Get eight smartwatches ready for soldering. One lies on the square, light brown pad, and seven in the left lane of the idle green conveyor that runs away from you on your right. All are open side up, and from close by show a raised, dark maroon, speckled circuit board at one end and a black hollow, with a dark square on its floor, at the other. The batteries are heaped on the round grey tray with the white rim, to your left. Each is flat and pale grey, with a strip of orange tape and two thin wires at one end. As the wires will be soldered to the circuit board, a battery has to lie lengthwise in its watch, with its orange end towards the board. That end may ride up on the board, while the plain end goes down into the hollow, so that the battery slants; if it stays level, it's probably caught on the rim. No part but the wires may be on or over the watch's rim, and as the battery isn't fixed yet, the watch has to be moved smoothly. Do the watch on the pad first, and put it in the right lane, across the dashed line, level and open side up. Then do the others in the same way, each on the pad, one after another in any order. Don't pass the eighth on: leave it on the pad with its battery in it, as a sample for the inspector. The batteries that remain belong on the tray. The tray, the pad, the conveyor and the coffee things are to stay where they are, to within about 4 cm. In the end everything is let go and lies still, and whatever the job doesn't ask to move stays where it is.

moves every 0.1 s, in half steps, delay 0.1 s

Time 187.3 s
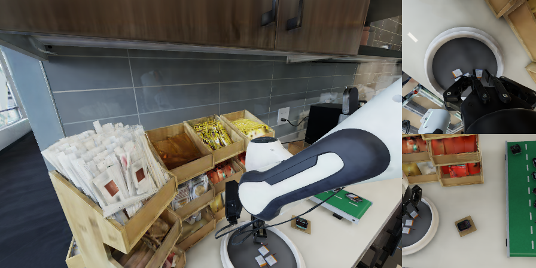C519 R535627348500600500516500599031e587495265

R498504501
hold
hold
hold
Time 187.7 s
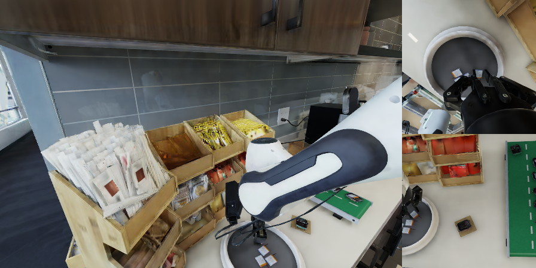C519 R535627348500600500517500599031e586495265

R500502500500502500469
R500502500500502500469
R502502499500502500471
R502500499500502500479
